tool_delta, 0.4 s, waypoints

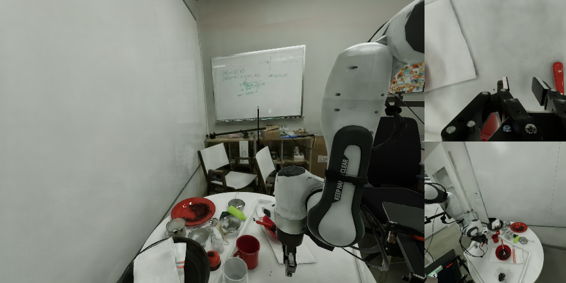R 204 545 440, -1 100 1, -28 1 -96, 34. Camera 632, -2 24 97, 100 8 0

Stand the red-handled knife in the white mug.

R471557508500503482499
